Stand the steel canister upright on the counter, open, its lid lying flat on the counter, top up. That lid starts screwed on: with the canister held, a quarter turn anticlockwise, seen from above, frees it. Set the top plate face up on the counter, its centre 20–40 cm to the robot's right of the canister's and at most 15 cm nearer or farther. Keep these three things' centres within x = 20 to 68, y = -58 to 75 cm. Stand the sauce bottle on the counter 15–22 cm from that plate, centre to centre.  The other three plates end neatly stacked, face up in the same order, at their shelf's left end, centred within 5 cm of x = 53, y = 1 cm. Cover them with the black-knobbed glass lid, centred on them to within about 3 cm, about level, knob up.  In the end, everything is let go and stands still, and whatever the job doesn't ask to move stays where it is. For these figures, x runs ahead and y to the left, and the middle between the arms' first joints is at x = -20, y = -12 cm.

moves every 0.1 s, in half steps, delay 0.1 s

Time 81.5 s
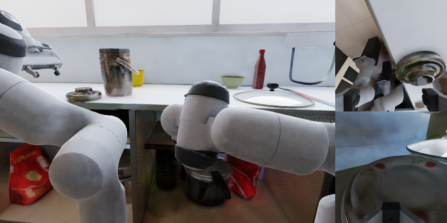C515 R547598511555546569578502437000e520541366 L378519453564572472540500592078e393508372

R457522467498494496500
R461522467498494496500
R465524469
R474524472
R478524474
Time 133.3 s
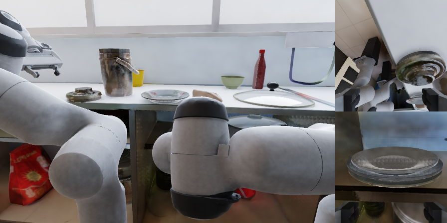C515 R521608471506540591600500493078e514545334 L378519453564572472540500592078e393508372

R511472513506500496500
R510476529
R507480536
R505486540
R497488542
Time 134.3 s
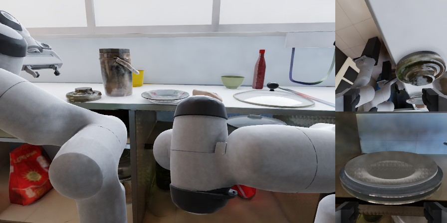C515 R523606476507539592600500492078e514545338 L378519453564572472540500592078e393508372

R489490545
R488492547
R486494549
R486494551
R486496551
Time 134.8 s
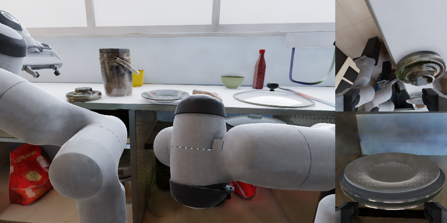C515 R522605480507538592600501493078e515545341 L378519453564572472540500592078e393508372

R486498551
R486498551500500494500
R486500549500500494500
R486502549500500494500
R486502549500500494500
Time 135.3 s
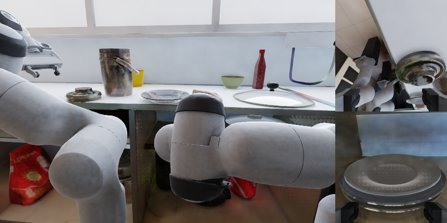C515 R521604485506538592600501493078e515545345 L378519453564572472540500592078e393508372

R486504551499500492500
R486504551499502492500
R486504551497502492500
R486504549498502494500
R486506549498502494500
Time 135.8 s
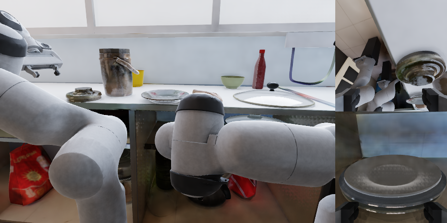C515 R519604490505537593600501494078e515546350 L378519453564572472540500592078e393508372

R486506549498502494500
R486506549498502494500
R486506549498502494500
R487506541500500494500
R491508533500500494500
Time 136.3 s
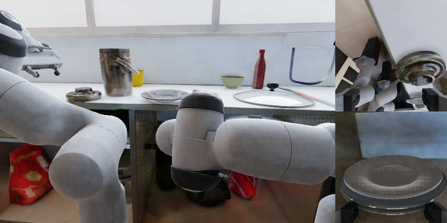C515 R518603494506538593600501494078e516546353 L378519453564572472540500592078e393508372

R492508527500502494500
R494508523498502494500
R494506521498502494500
R494506521498502494500
R493506519
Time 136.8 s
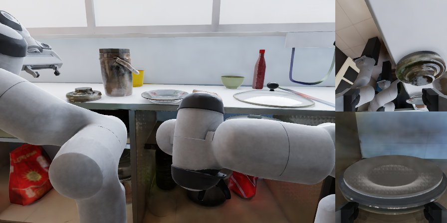C515 R518604496506538593600500494078e516546355 L378519453564572472540500592078e393508372

R495506516
R495506512
R497504508
R498504504
R500504502
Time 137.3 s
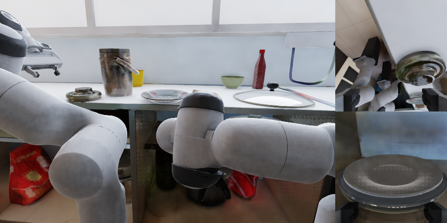C515 R517604498507538592600498493078e517546356 L378519453564572472540500592078e393508372

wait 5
R499496484
R498492468
R497484440
R499474412
R513464377498506498500
R526450350498512496500
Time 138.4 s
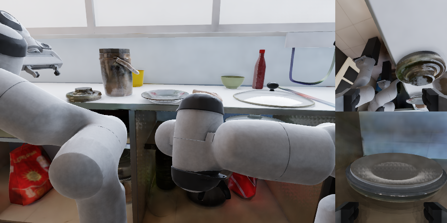C515 R515605494506538592600497494078e516546351 L378519453564572472540500592078e393508372

R544438320494518496500
R556432295490522495500
R565432278488524495500
R572436270484526495500
R579434275482524497500
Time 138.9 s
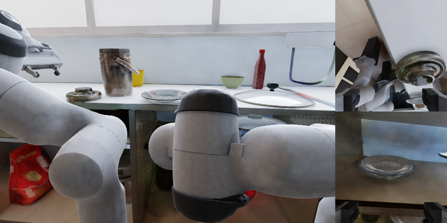C515 R517596467516538591599491487078e517538324 L378519453564572472540500592078e393508372

R584432287478524500500
R590418311474520504500
R593410330470518506500
R598394360465514509500
R601388382459512513500
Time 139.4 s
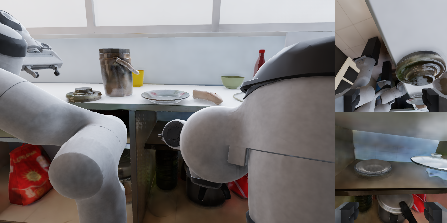C515 R524576436527540588596490475078e536522290 L378519453564572472540500592078e393508372

R604386416457508515500
R606390442457504517500e669396461
R607400478461500517500e629418486
R605406504467496519500
R605414534473494518500
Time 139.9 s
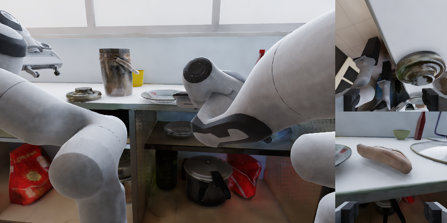C515 R538543426526553581595498470078e564505277 L378519453564572472540500592078e393508372

R605418556479492518500
R600426579481492517500
R598432599483492517500
R600444621485492513500
R601454639487492511500
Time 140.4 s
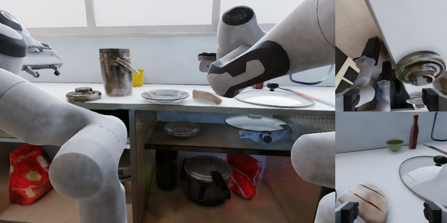C515 R556516436520556580595508471078e570496283 L378519453564572472540500592078e393508372

R602472655488494505500
R603486665488496503500e513394671
R604500673488496499500
R604508679488498497500
R604512683488498497500
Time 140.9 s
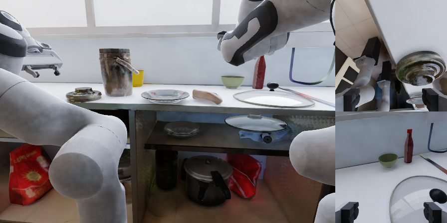C515 R576500460521556580594510468078e569481305 L378519453564572472540500592078e393508372

R601514687490498497500
R597514689490498497500
R595514691492498497500
R595514691492500501500
R593512689492500503500
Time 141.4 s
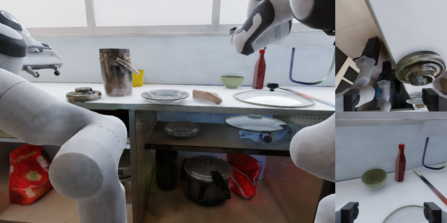C515 R598490489531554579593501463078e577472334 L378519453564572472540500592078e393508372

R593512687492500507500
R593508685493500509500
R584512676493498513500
R573520669493496515500e684590676
R548538653491494515500e639598664
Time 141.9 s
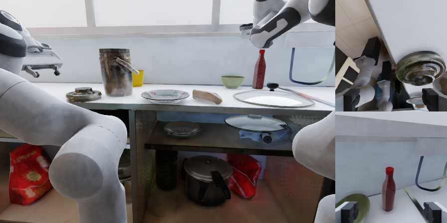C515 R620480515541549577590495456078e602473361 L378519453564572472540500592078e393508372

R525550640489492515500
R501560618489490515500
R484566600487488511500
R468572577487486507500
R456576560486486505500
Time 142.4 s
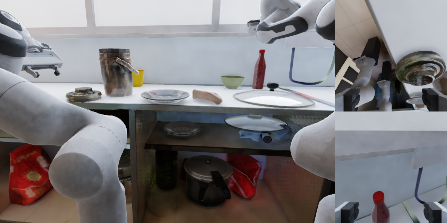C515 R634475531542549577588500452078e618484379 L378519453564572472540500592078e393508372

R450578548484484503500
R447580540484484501500
R445582538484484501500
R445584536484484501500
R450576532486486501500
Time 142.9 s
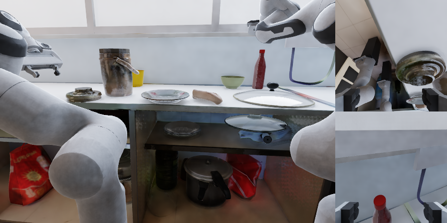C515 R633476534540550577589500454078e618487383 L378519453564572472540500592078e393508372

R468554523490492501500
R489524509
hold
R508488493
R506486494
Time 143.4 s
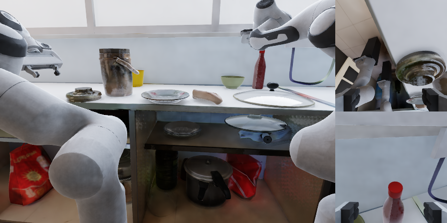C515 R627486538535555576591498459078e618490387 L378519453564572472540500592078e393508372

R502492494
R500498494
R498500494
R498500494
R498500494
R498502494
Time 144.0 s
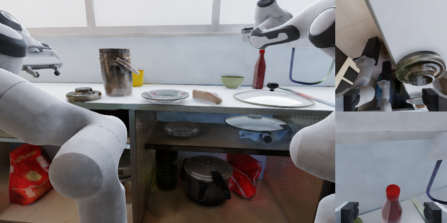C515 R628484538536554576591499458078e618490386 L378519453564572472540500592078e393508372

R498502496
R498504496
R498506496
R500504498
R502504498
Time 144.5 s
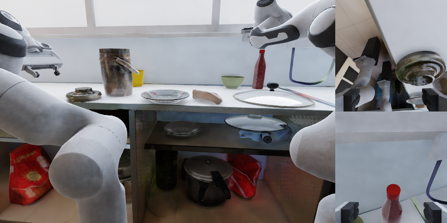C515 R628484538536555576591498458078e618490386 L378519453564572472540500592078e393508372

R504502498
hold
hold
hold
hold
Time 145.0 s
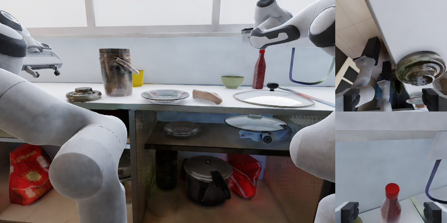C515 R628484537537555575591497458078e618489386 L378519453564572472540500592078e393508372

hold
hold
hold
hold
R505508512506500500480
R510518523510502499480
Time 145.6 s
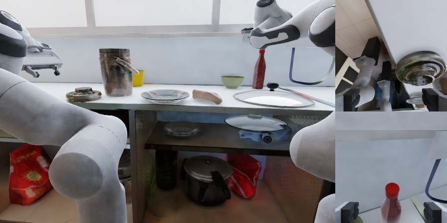C515 R628485537537555575590498457072e618490386 L378519453564572472540500592078e393508372

R519534541516506497494
R527548558522508494510
R523552568522504494500
R520550573522500494500
R516536571518498495500
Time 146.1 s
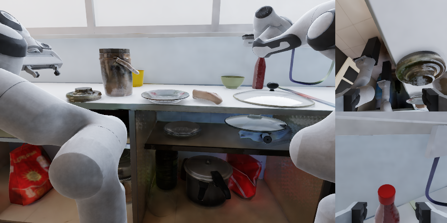C515 R633491542542548577588500453058e619492388 L378519453564572472540500592078e393508372

R515522567517498493500
R508508554514498495500
R503500542512498497500
R498496532508498497460
R496494528508498497460
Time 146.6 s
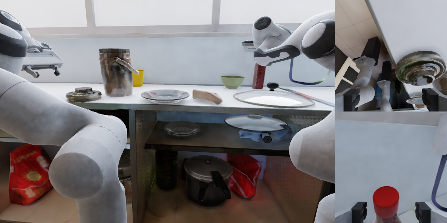C515 R635496547543543580588501452051e620497393 L378519453564572472540500592078e393508372

R496496526506498498460
R498498526506498498470
R502498522506498498470
R505498518504498500470
R507498512
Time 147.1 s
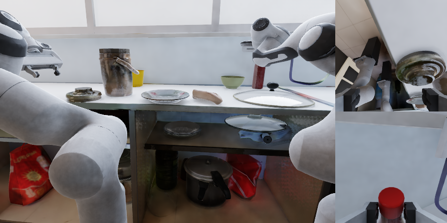C515 R634495550543540581588500453030e619499395 L378519453564572472540500592078e393508372

R504498506
hold
hold
hold
hold
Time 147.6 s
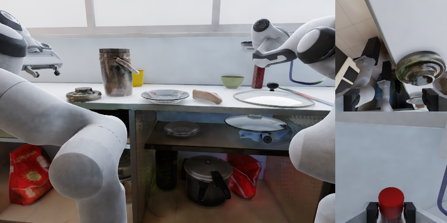C515 R635495551542539582588502453030e619501397 L378519453564572472540500592078e393508372

R500498496
R502498496
R502498496
R502498496
R502498496
R502498496
R502498496
R501484492
R501470490
R498452478
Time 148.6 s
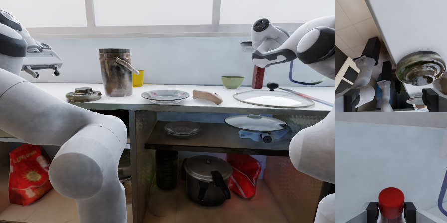C515 R634495551542540582589501454030e619501397 L378519453564572472540500592078e393508372

R497436464
R489414435
R480396403
R459392383
R440398370502502496490
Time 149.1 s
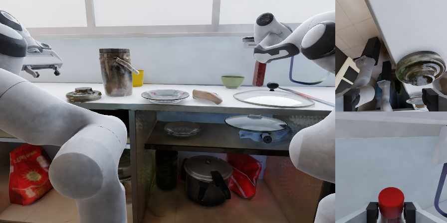C515 R634489547540541582589503455030e619496392 L378519453564572472540500592078e393508372

R406420373502498496490
R378442377502494496490
R353462389502490496490
R340476396502488498490
R334482403504488498490
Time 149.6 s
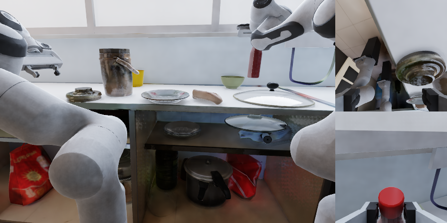C515 R616477530534542584593501462030e613481375 L378519453564572472540500592078e393508372

R334482404506488498490
R338480408506488498490
R343478410508488497490
R345482416508490497490
R345484420508490497490
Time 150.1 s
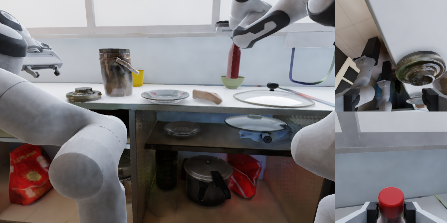C515 R583477518522543588597501475030e600474363 L378519453564572472540500592078e393508372

R348492426508490497490
R348494431508488499490
R347500438508488501490
R345504442508488501490
R348508448510488503490
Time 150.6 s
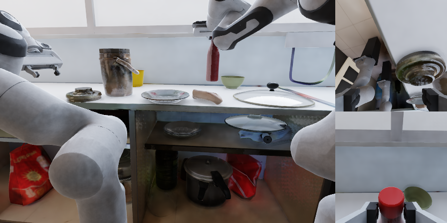C515 R552480506512543589599499487030e589471355 L378519453564572472540500592078e393508372

R348510452510490501490
R369512460510492501490
R385514469508494501490
R425522484506498504490
R458530497504500506490e533506538
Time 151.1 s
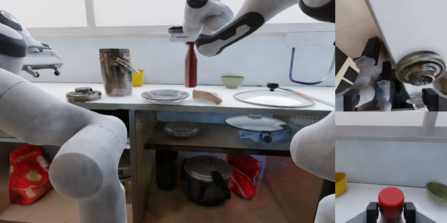C515 R525486497504541591600498497030e587472355 L378519453564572472540500592078e393508372

R486528505504502506490
R501524508504504506490
R507516508506506506490
R504508506508506503490
R500504502506506504490
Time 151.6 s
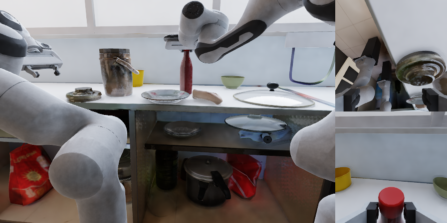C515 R521494497502542591600499499030e590472359 L378519453564572472540500592078e393508372

R500504500504504504490
R500502500504504504490
R500502500504504504490
R500502500504504504490
R500502500504504504490
hold
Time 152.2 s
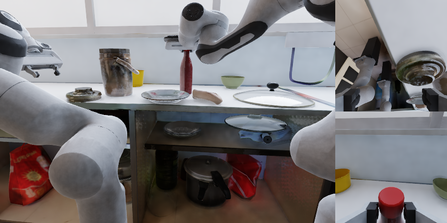C515 R521494497502540592600500498030e591472359 L378519453564572472540500592078e393508372

hold
hold
hold
hold
R500502500498502500514
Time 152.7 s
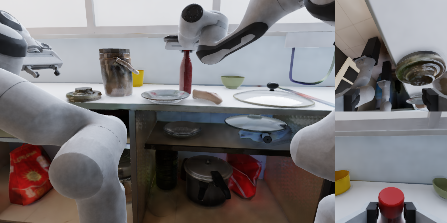C515 R521494497503539592600501497030e591472360 L378519453564572472540500592078e393508372

R500502500498500500514
R500502500498500500514
hold
hold
hold
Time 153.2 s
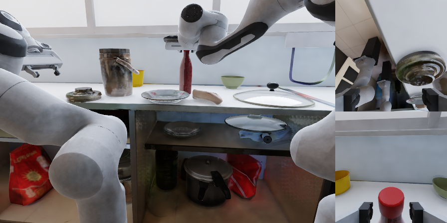C515 R521494497503539592600501497044e591472360 L378519453564572472540500592078e393508372

hold
R500500500500500498519
R500500498500500498519
R500500498500500498512
R498500498
hold
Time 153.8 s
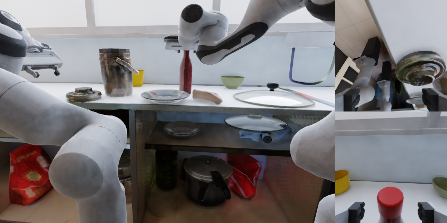C515 R521494497503539592600501496064e591472360 L378519453564572472540500592078e393508372

hold
hold
hold
R499492484500500498515
R500486470500500500515
R504480446500500500510
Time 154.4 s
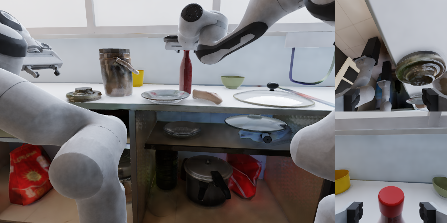C515 R521494497502541591600502497073e590472358 L378519453564572472540500592078e393508372

R510478427
R542494415504508496500
R567506407504510498500
R600528396498512502500
R626546390492512507500
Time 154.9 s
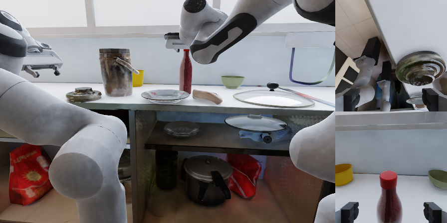C515 R523495486503547588600502496078e578471341 L378519453564572472540500592078e393508372

R642558385489512509500
R647564380489512511500
R646560386493516511500e513526361
R644556395495520508500
R644548411500526506500
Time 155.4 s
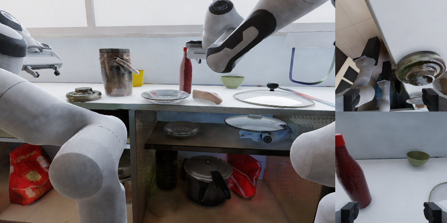C515 R547508469510558581599503486078e578473320 L378519453564572472540500592078e393508372

R643542425506532502500
R642534447512540499500
R644528465516548497500
R647522485521558492500
R644518497525562486500e356558509
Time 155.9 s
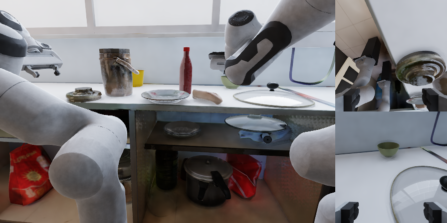C515 R572518460528559576593501464078e573478309 L378519453564572472540500592078e393508372

R633514504527560484500e352562530
R625512504527558484500
R605506504527550484500
R589500503525542486500
R566494501521532488500
